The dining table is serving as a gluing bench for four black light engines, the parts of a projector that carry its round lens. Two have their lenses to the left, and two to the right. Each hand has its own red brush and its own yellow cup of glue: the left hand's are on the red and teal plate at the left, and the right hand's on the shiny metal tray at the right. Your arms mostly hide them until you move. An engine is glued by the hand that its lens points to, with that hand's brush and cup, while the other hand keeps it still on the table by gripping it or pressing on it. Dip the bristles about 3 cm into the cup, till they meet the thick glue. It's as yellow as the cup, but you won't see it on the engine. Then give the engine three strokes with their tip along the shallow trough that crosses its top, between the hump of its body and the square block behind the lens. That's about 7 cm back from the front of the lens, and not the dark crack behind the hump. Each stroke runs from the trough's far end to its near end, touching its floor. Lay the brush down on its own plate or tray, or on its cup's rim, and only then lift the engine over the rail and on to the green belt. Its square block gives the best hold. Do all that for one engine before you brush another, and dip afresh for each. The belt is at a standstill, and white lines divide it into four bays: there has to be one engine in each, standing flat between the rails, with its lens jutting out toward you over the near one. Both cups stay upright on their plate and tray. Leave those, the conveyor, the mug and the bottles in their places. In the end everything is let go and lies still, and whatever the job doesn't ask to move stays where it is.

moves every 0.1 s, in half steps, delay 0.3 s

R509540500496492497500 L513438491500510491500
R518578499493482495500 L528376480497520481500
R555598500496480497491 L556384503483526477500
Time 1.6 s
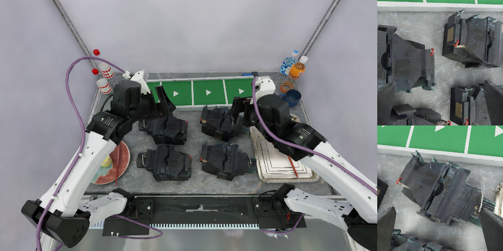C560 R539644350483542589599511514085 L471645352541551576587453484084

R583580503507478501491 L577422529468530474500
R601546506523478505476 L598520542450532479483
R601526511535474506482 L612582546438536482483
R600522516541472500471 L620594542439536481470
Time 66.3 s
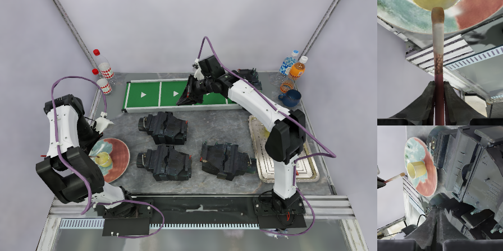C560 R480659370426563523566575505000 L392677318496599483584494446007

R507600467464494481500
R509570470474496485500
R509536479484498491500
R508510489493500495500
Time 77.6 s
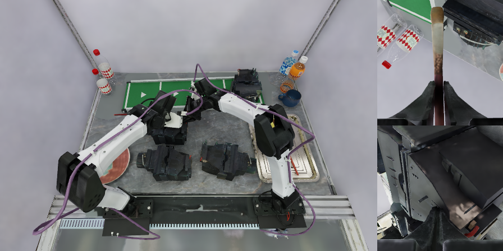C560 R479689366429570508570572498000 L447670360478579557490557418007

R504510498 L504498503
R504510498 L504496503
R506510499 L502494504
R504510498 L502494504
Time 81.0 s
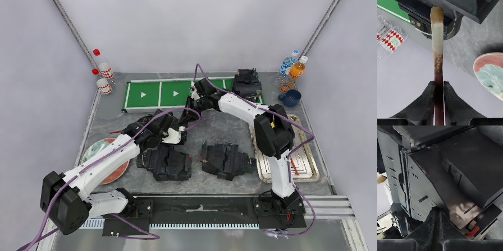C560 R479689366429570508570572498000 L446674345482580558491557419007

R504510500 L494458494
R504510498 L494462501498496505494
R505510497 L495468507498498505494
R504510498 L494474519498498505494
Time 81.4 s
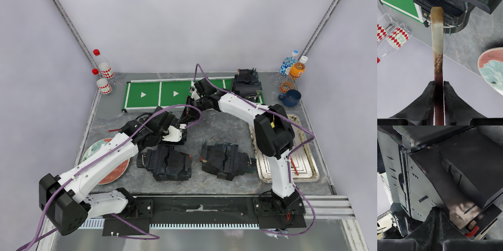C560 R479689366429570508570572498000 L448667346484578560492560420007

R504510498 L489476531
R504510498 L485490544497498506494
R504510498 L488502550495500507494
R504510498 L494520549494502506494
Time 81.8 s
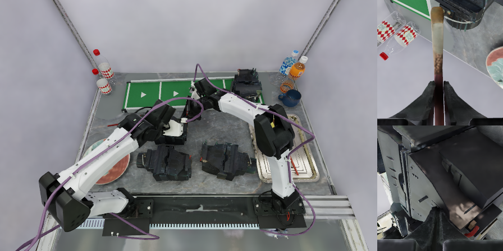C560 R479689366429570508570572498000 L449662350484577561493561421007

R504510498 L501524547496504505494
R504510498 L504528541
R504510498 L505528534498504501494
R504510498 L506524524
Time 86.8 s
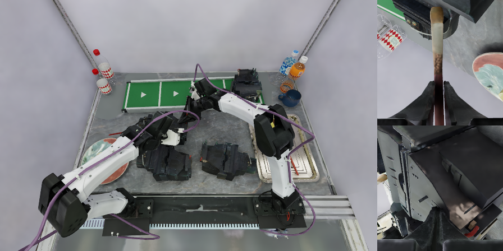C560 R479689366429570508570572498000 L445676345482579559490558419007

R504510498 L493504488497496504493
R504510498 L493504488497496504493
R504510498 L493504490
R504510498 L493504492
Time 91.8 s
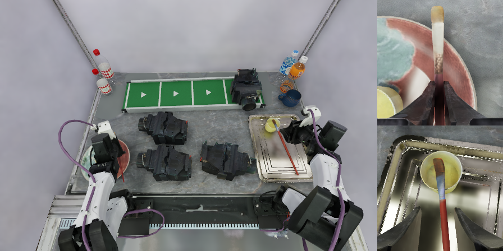C560 R595684352483543588598506516033 L411698339475557578595497532007

R506472511510500497500 L501494502
R507484508 L501494502
R507490505 L501496502
R506494503
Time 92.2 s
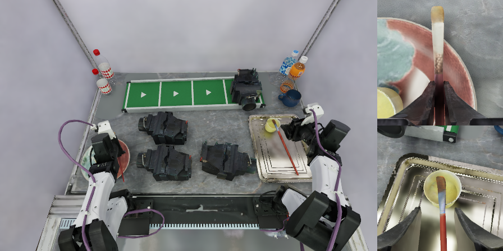C560 R594678354481535592598502520033 L411698339475557578595497532007

R505498502
hold
R502504499
R502506499
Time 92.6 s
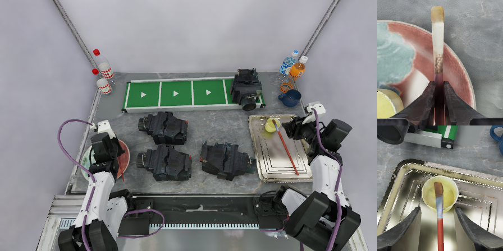C560 R595676354481533593598501519033 L411697340475556579595497532007

R502508499
R502506499
R502506499
R501504497
R501504497
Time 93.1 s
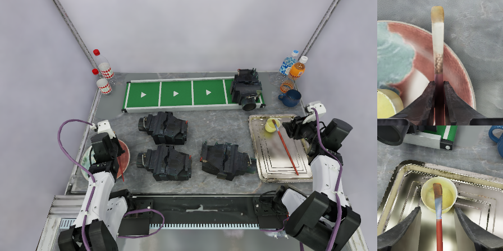C560 R595676354481533593598501519033 L411697340475556579595497532007

R499504498
hold
hold
hold
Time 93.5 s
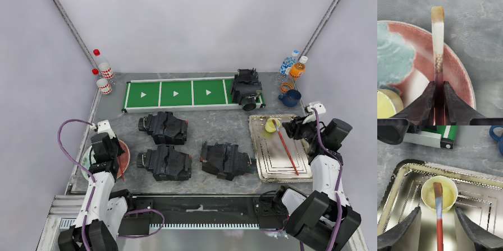C560 R595677354481534592598502519033 L411697340475556579595497532007

hold
hold
L501508497
L502514495
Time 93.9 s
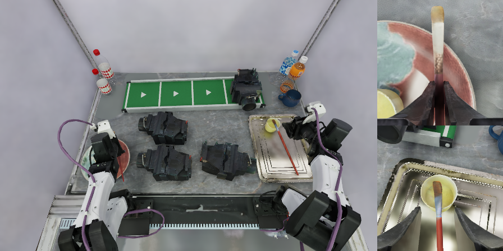C560 R595677354482534592598502518033 L411697340475556579595497532007

L502522495
L502528495502500499494
L502536495
L502542495
L504542495
L503540496
L503534496
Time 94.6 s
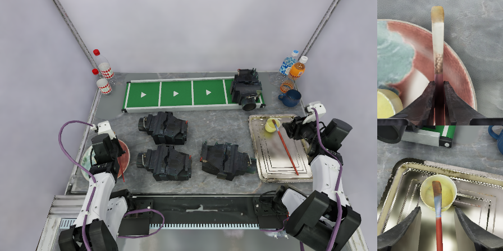C560 R595677354482534592598502518033 L411699339475556579595497532007

L503530496498502501494
L503524496
L504522495
L503520494498502501514
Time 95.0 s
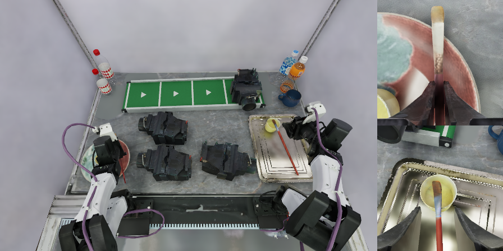C560 R595677354482534592598502518033 L411702339475556579595497533007

L502522492497502499513
L501522490497500499511
L502522492
L505522493
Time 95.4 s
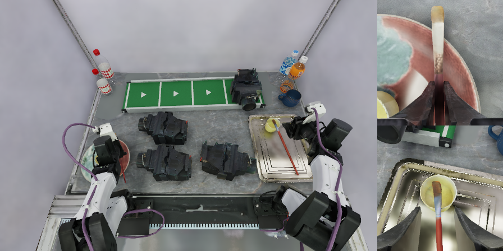C560 R595677354482534592598501518033 L411702340475556579595497533018

L502514495
L501506497
hold
L504498498497502499500
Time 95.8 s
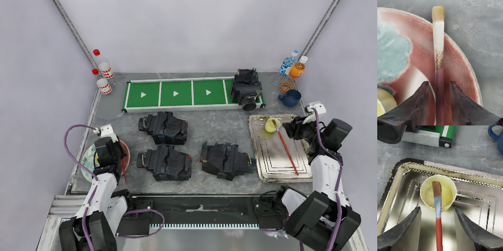C560 R595677354482534592598501518033 L411705339475557578594497533019

L502472504
L500444509500502500500
L508416514503510501500
L517394518508520502500
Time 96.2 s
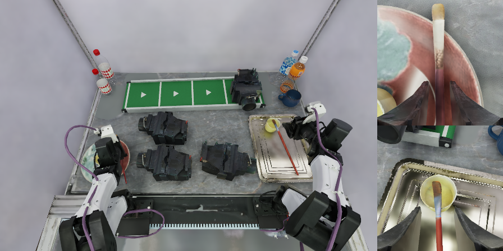C560 R595677354482534592598501518033 L411705339475557578594497533019

L536406519501542506500
L552426517491562512500
L566442521482584517515
L572446524478596523515
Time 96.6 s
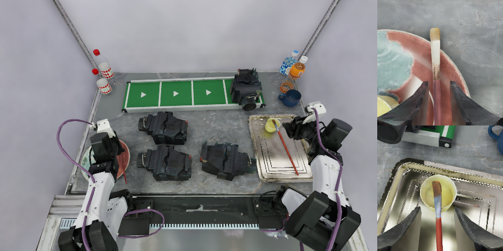C560 R595677354482534592598501518033 L413690343481551584597497524019

L575448525478606526528
L574450523477610529518
L577448520477614529530
L580444518480614529518
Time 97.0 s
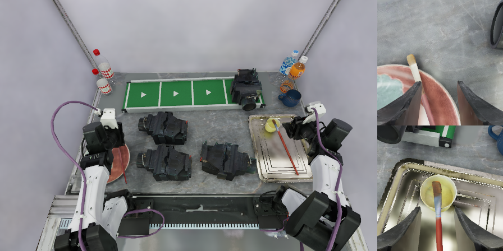C560 R595677354482534592598501518033 L420681348506556583599506489038

L583444514480616527529
L585450506478618526517
L580450500475616525512
L579450494475616525500
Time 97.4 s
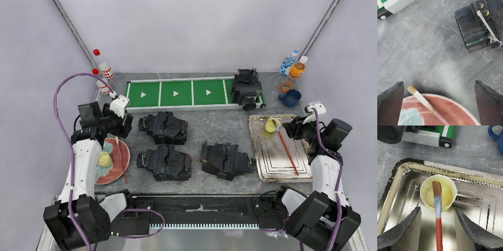C560 R595677354482534592598501518033 L427673356534566566580516442071

L577470488471614522500
L576490481468610520500
L569538476461596512500
L561572474457582509500
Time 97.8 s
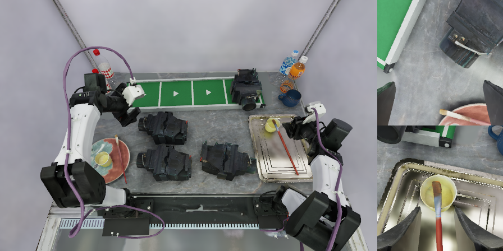C560 R595677354482534592598501518033 L436664365550577538537521409084

L545582462463558504500
L536568458475538500500
L523538458487520498500
L517524461489512497500
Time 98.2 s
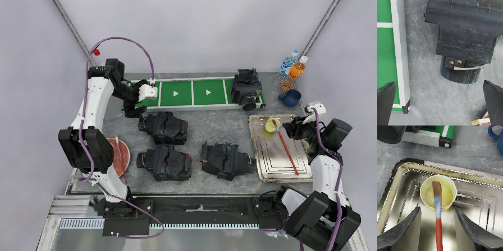C560 R595677354482534592598501518033 L446674368553585503495507400084

L513506470494506497500
L511492478498506496500
L507488476496504497500
L506486474495504496500
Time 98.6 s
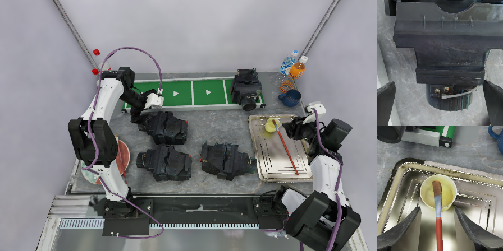C560 R595677354482534592598502518033 L448681366552585495488502401084

L505484472495504496500
L504484470494504497500
L505484472494502497500
L505486477495502496500
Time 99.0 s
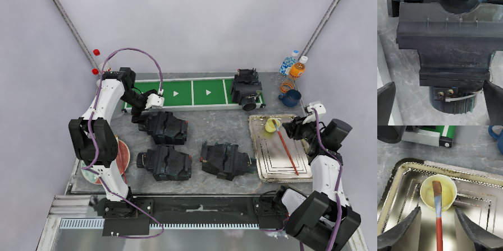C560 R595677354482534592598502518033 L448682366552585496488503401084

L505492479494502497500
L504496486494500497500
L505502493
L504502498
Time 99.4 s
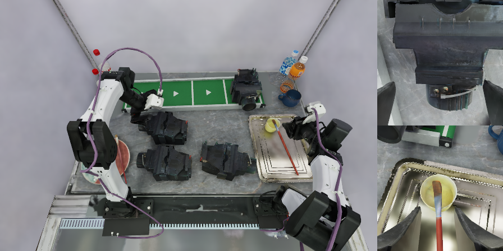C560 R595677354482534592598502518033 L448680364553585496486503401084

L504502503
L502502504
L500502504
L500504504
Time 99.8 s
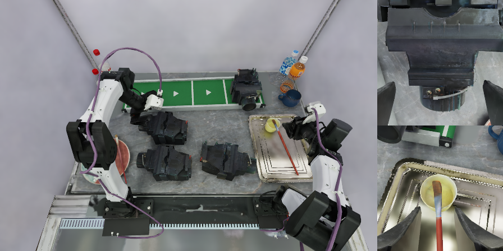C560 R595677354482534592598502518033 L449680363554584493486501401084

L500502504
L500504504
L500502504
L500502504
L500502504
L500506504
L499510507
L499518507496502500500
L499526507494502501500
L500530504491502500500
L499526503491502500500
L500526500491500500500
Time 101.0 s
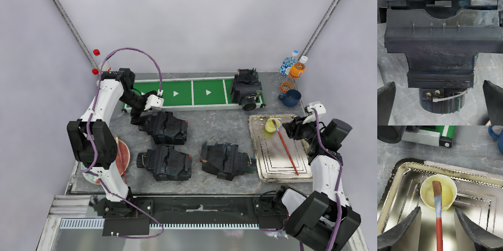C560 R595677354482534592598502518033 L449682363554584491486498401084

L499530498489502501500
L498536496489502501500
L498540496489500501500
L499542498
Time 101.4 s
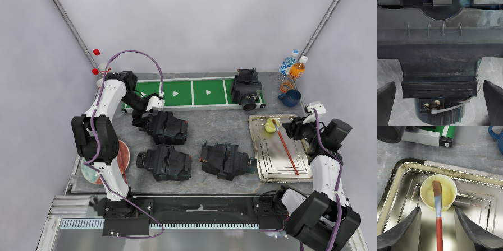C560 R595677354482534592598502518033 L449686363553583487486493401084

L500546500500500500500
L500548500504502500500
L503548501507502501500
L504534507512502501500
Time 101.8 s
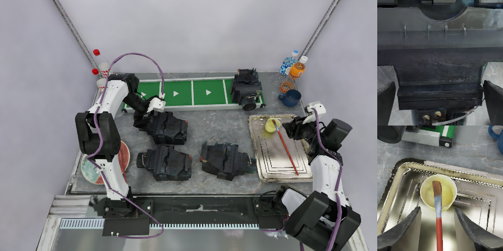C560 R595677354482534592598502518033 L449691363553583483486489402084

L503524510512500501500
L500510509512500501500
L498502508509500500500
L497496504507500501500
